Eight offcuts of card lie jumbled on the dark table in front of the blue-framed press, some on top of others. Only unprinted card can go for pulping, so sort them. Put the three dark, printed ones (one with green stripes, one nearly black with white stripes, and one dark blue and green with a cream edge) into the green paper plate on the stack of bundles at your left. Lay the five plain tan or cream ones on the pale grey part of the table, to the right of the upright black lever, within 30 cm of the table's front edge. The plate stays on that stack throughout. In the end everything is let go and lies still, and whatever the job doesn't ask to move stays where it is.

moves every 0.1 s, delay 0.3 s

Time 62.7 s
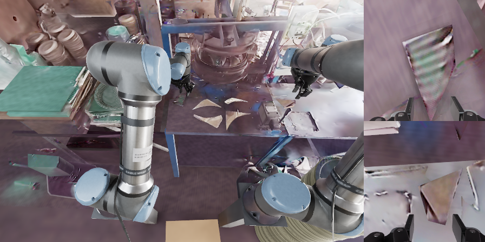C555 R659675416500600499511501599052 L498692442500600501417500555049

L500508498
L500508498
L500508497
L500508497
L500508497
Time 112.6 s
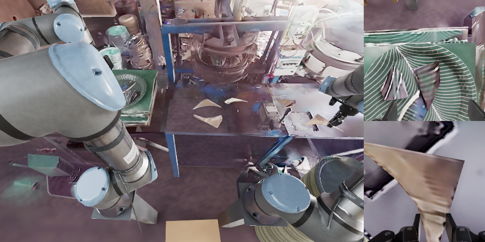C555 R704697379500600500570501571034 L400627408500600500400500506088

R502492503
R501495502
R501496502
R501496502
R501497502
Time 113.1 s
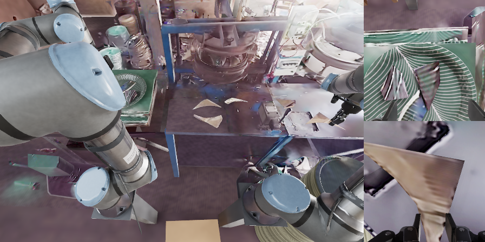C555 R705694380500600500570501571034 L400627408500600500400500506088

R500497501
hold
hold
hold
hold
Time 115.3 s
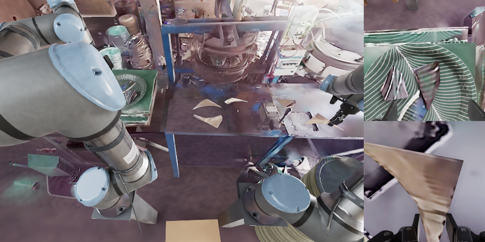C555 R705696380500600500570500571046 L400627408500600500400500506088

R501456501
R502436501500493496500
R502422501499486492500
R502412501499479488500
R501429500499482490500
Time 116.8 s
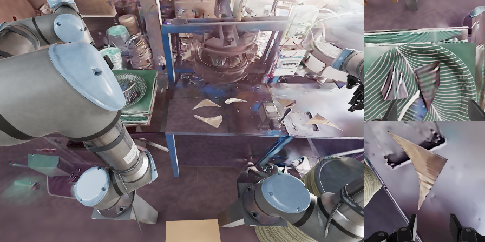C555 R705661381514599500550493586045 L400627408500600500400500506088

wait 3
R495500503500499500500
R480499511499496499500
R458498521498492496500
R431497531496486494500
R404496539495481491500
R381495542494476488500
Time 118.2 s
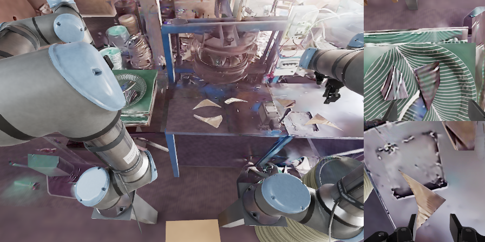C555 R674659394524597499529494595045 L400627408500600500400500506088

R394499503500475486500
R396500496501474486500
R395501491503472485500
R400502486504472486500
R412503484505474487500
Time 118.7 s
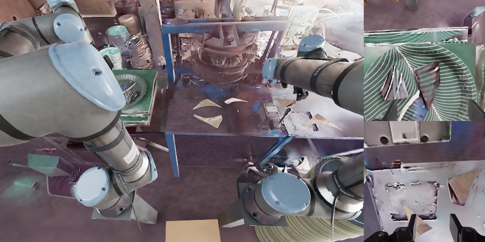C555 R639658398538592506502493600045 L400627408500600500400500506088

R429503484504478489500
R449503487504484492500
R468503491502489495500
R482502494502494497500
R492502497501497498500
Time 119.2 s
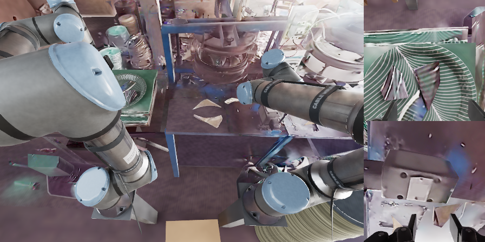C555 R612658395546586520474491596045 L400627408500600500400500506088

R496501498
R499501499
hold
hold
hold
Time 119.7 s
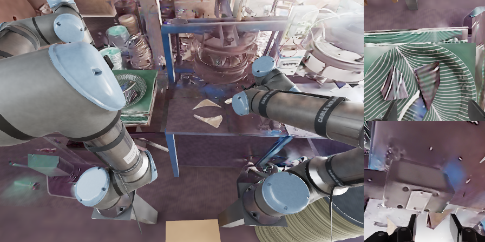C555 R608659393548585524469490595045 L400627408500600500400500506088

hold
R495503506500498500500
R482511522499495498500
R462524544499490495500
R439540566499484492500
R418557580499480489500
R430549565499483491500
R421560564499482490500
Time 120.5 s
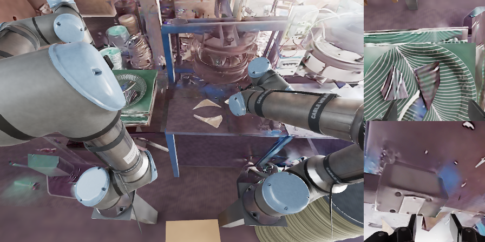C555 R602663400549583526464492593045 L400627408500600500400500506088

R419566557500482490500
R419569551500482490500
R432560539500485491500
R452543526500489494500
R471527515500493496500
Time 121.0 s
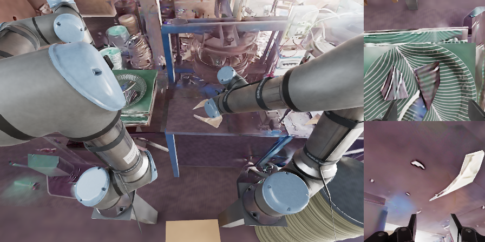C555 R579680420551578535446497584045 L400627408500600500400500506088

R484514508500496498500
R492507504
R496503502
R498502501
hold
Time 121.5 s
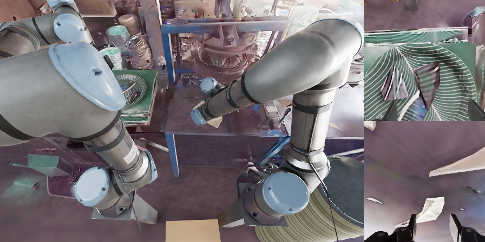C555 R568690426552576540438500579045 L400627408500600500400500506088

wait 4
R502501500
R503503501
R504504501
R505506501
R505506501500501500500
R505505501
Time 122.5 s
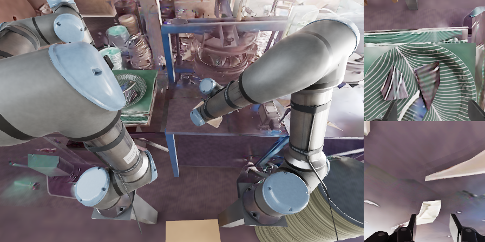C555 R567691427552575541438500578045 L400627408500600500400500506088

R505505501
R504504501
R504504501
R503504501
R503504501
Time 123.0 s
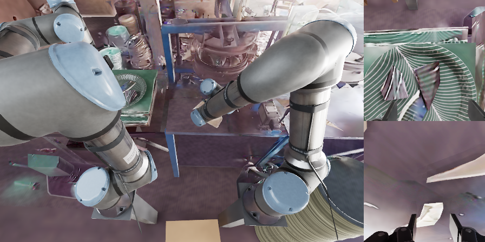C555 R568693427552575540438501579045 L400627408500600500400500506088

R503503501
R503503501
R503503501
R503503501
R503503501
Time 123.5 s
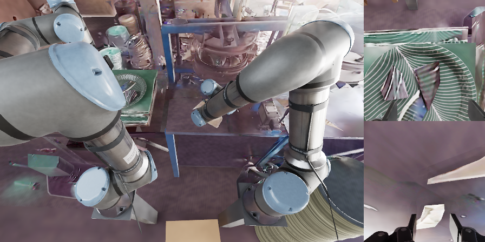C555 R569694428552575540438500579045 L400627408500600500400500506088

R503503501
R503503501
R503503501
R502503501
R502502501
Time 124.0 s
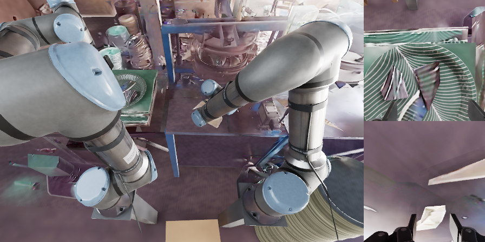C555 R570695428552575540438500579045 L400627408500600500400500506088

R501501501
R501501500
hold
hold
R501500500500501500460
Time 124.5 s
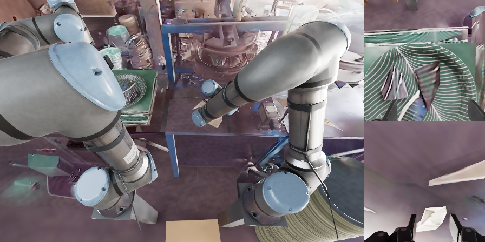C555 R570695428552575540438500579045 L400627408500600500400500506088

R501501500500501500460
R500500500500501500460
hold
R500500500500500500468
R500499500500500500476
R497494497500500500476
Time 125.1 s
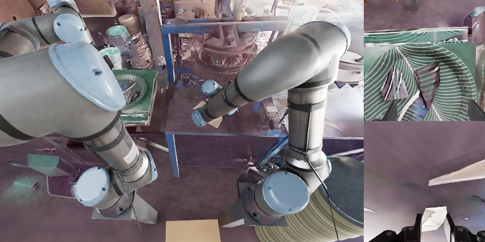C555 R570695428552575540439500579023 L400627408500600500400500506088

R494489493500500500476
R493475485
R492464478
R498451468500504500490
R504441460500509500490
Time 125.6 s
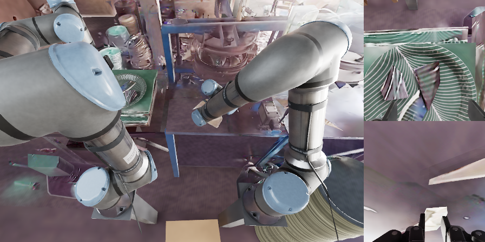C555 R570694427552575540439500579023 L400627408500600500400500506088

R513435455500513500490
R520432451500516500490
R526432449500517500490
R530432448500518500490
R534433448500518500490
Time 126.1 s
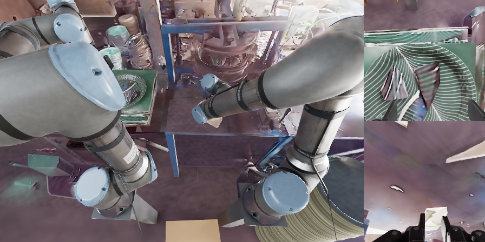C555 R570678417555575535446501584023 L400627408500600500400500506088

R536433449500519500490
R538434450500519500490
R541435450500519500490
R543436450500519500490
R544436450501519500490
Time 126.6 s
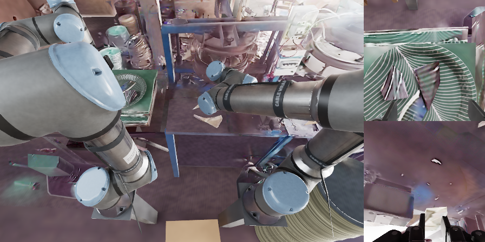C555 R580657401561575524463501593023 L400627408500600500400500506087

R545437450501519500490
R545438451501519500490
R534453462500514500490
R524468474500509500490
R513482485500505500490
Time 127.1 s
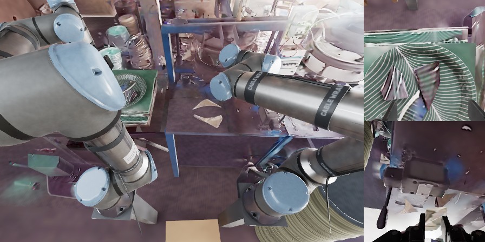C555 R593638387565575511482501598023 L400627408500600500400500506087

R507491493
R503495497
R501497499
hold
hold
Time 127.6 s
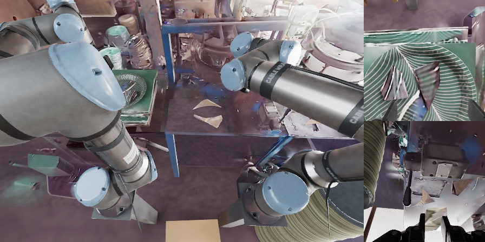C555 R599631380566575506490501599023 L400627408500600500400500506087

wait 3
R502502504
R508506514500503501490
R519513529500506501490
R535522548500509501490
R557533564500512501490
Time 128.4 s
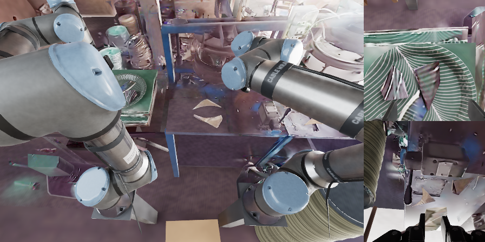C555 R599630380565575506490500600023 L400627408500600500400500506087

R582546576500515501490
R572540561500513501490
R594551562500515501490
R619563558500516501490
R600553544500513500490
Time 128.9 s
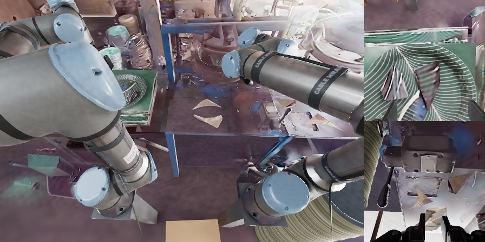C555 R613639397565576499502500600023 L400627408500600500400500506087

R625566537500515500490
R595551523500511499490
R619564515500513499490
R591550508500510499490
R614563499499512499490
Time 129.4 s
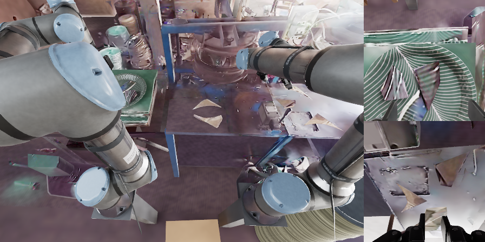C555 R645655412563577489517500599023 L400627408500600500400500506087

R627571487499513499490
R604559486499510499490
R607562477499511499490
R595557473499509499490
R578548474499508499490
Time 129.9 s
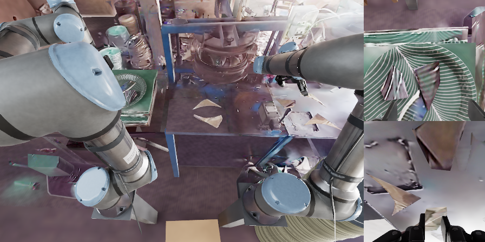C555 R678673412562576481529500596023 L400627408500600500400500506087

R555534480500505499490
R534521487500503499490
R518512492
R509506496
R504504498
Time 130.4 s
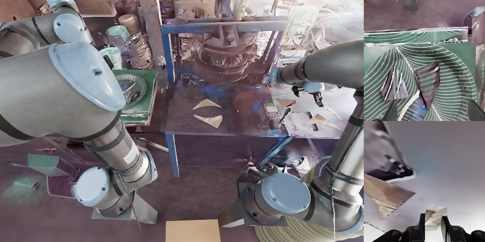C555 R701687406561576476536500593023 L400627408500600500400500506087

R502502499
hold
hold
hold
hold
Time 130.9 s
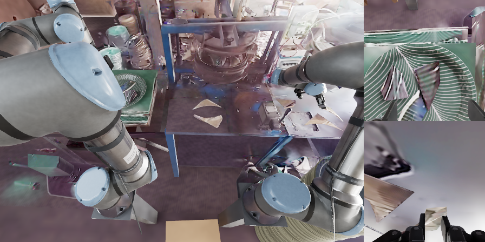C555 R703689405561575476537500593023 L400627408500600500400500506087

hold
R499505500
R499510500
R499514500
R500517500
R499515499
R499513499
R499509499500500500514
R499506499500500500512
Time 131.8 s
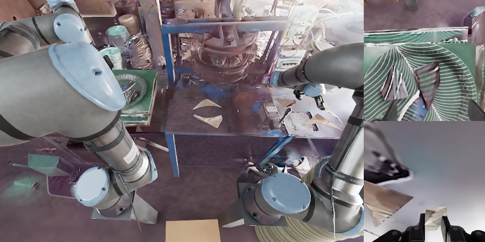C555 R703692405561575476537500593023 L400627408500600500400500506087

R499503500500500500512
R499501500500500500512
R495496501500500500508
R491490502
R482477502
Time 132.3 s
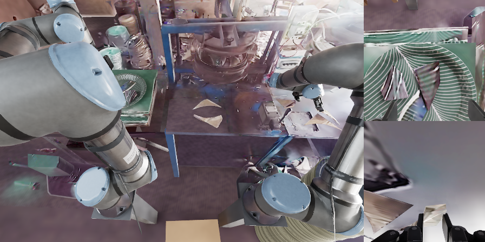C555 R703694404561575476537500593036 L400627408500600500400500506087

R474465502
R466452497497493501500
R460444493494485502500
R457438487492478503500
R455436483490473504500
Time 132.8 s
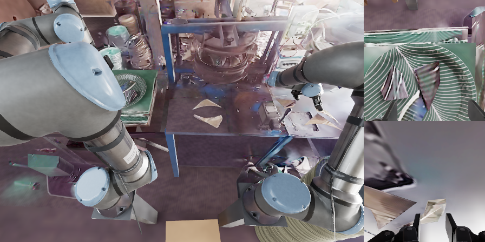C555 R699689405561575476536501593035 L400627408500600500400500506087

R455435478490470504500
R455435476490469505500
R456435473489468505500
R456435470489468505500
R457436468489468504500
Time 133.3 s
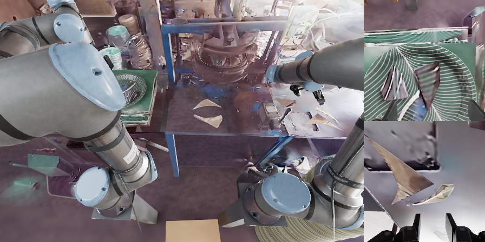C555 R686670401563576484512510599035 L400627408500600500400500506087

R457437466489468504500
R458438464489468504500
R458438463489468504500
R468453471492476504500
R478468480494484503500
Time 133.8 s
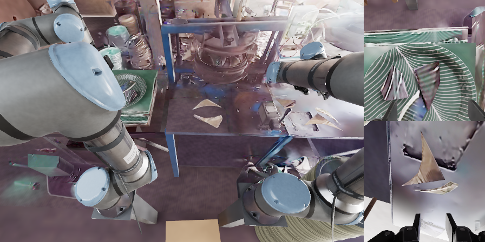C555 R672651392563578497478521595035 L400627408500600500400500506087

R487482488497491502500
R493491494498495501500
R497496497
R498498498
hold
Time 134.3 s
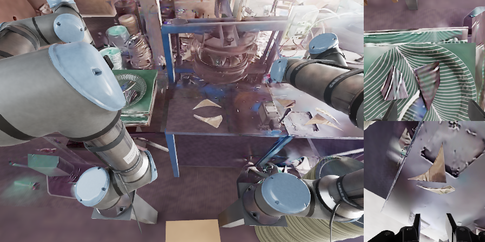C555 R665640385560580504459527587035 L400627408500600500400500506087

hold
hold
hold
hold
hold
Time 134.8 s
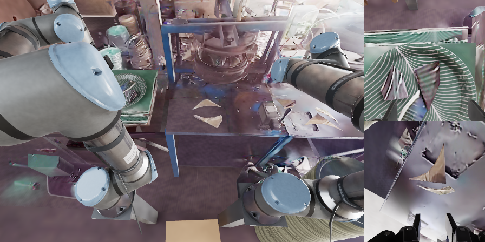C555 R664639384560580504458527587035 L400627408500600500400500506087

R498502503500499500500
R488506510498495501500
R473513520495488503500
R454522532491479506500
R433530543487470508500
R412538551483461510500
R392545555481453511500
R412536543485462508500
R398539542483456509500
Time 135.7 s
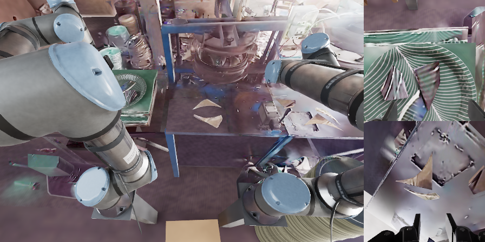C555 R652645393555583508441531574035 L400627408500600500400500506087

R384543538482451509500
R405535528485460507500
R387540526484453508500
R372544519482448509500
R396536513486457507500
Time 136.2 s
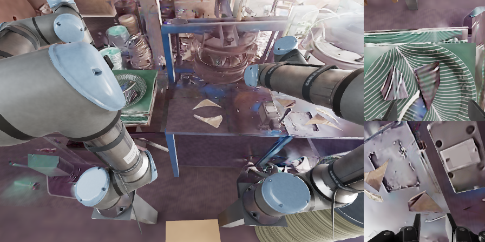C555 R621658407540590514412534533035 L400627408500600500400500506087

R380540507484451508500
R371542498484447508500
R396533496487457507500
R386536488486453507500
R382537479486450508500
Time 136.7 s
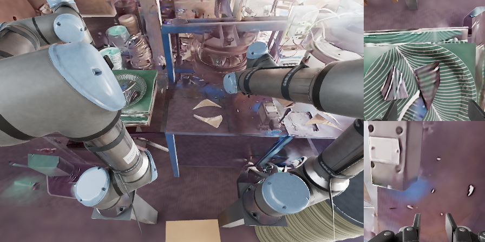C555 R587669412525596515406527482035 L400627408500600500400500506087

R375538471485446508500
R401530475489457507500
R405528470489458507500
R413525468490461506500
R418524466491463506500
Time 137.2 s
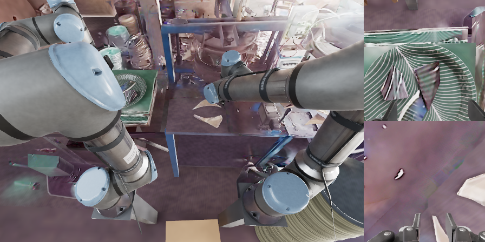C555 R551681407510599509426514434035 L400627408500600500400500506087

R429521468492467505500
R446515475494475504500
R464510483496484503500
R479505491498491502500
R489503496499495501500
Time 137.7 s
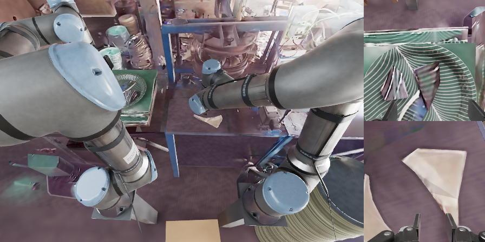C555 R527688397502600502456503410035 L400627408500600500400500506087

R494501499
R497500500
R498500500
hold
hold
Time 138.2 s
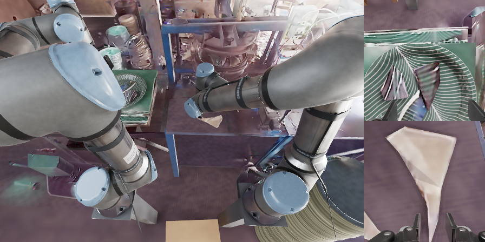C555 R522689395501600500463500407035 L400627408500600500400500506087

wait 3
R500502500
R500505500
R500507499
R501507499
R501508498
R501508498
R501508498
R501507498
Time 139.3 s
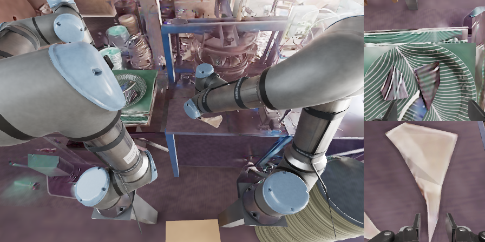C555 R522690395500600500463500407035 L400627408500600500400500506087

R501507498
R501506499
R501505499
R501505499
R501505499
